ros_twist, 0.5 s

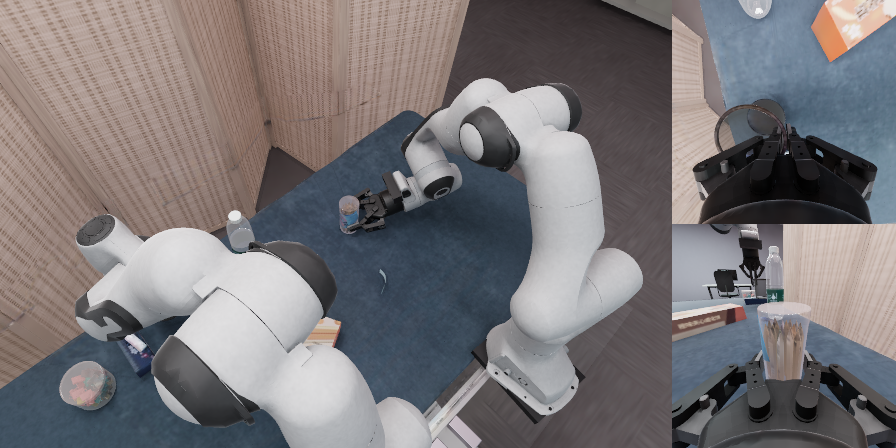R 539 -140 45, 31 92 -26, 95 -32 0, 51. L 549 396 131, 0 -2 -100, -100 0 0, 5. Camera -26 308 1091, 45 -32 -83, -58 -81 0

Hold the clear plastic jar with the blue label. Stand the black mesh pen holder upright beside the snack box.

right_twist: {linear: {x: 0.000, y: 0.000, z: 0.000}, angular: {x: 0.00, y: 0.00, z: 0.00}}
right_gripper: {position: 0.011}
left_twist: {linear: {x: -0.001, y: 0.000, z: 0.033}, angular: {x: 0.00, y: -0.02, z: 0.00}}
left_gripper: {position: 0.000}
